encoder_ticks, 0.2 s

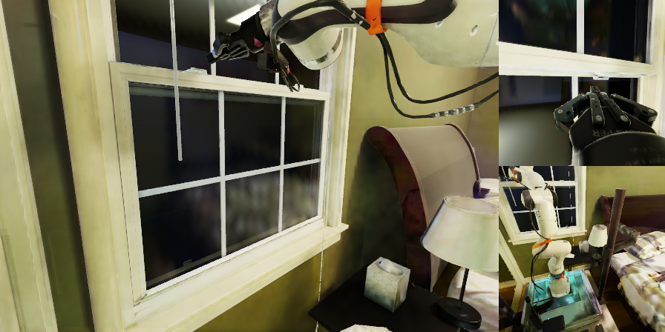R joints -7 15 22 -71 9 158 -15, 799 174 839, 89 33 -30, -35 94 1, 0. Camera 218 551 684, 74 -65 -20, -66 -75 1
1972,2218,2299,1243,2149,3844,1873,0

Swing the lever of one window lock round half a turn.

1990,2246,2295,1286,2129,3821,1881,0
